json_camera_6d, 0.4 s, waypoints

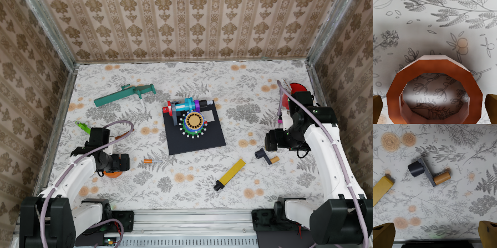R 321 75 869, 2 37 93, 100 -1 -1, 76. L -284 156 993, -2 26 97, 100 -8 4, 93. Camera 965, -2 -50 -87
{"right": {"position": [0.321, 0.075, 0.869], "rotation": [-0.008, -0.929, 0.369, 1.000, -0.013, -0.012], "gripper": 0.076}, "left": {"position": [-0.284, 0.156, 0.993], "rotation": [-0.092, -0.963, 0.255, 0.996, -0.084, 0.041], "gripper": 0.093}}

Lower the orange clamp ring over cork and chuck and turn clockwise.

{"right": {"position": [0.321, 0.074, 0.869], "rotation": [-0.006, -0.925, 0.381, 1.000, -0.014, -0.020], "gripper": 0.075}, "left": {"position": [-0.284, 0.156, 0.993], "rotation": [-0.092, -0.963, 0.252, 0.996, -0.087, 0.030], "gripper": 0.051}}
